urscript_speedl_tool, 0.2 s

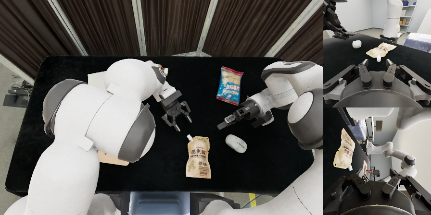R 252 694 202, -88 -1 -47, 0 -100 1, 85. L 104 801 231, 55 42 -72, -80 0 -60, 60. Camera 853, 0 93 37, 100 0 0

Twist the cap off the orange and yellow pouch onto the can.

speedl(in_tool([-0.002, 0.001, 0.000, 0.00, 0.00, 0.00]), a=5) # right
rq_move(1) # right
speedl(in_tool([-0.005, 0.005, 0.001, -0.03, -0.02, -0.01]), a=5) # left
rq_move(75) # left
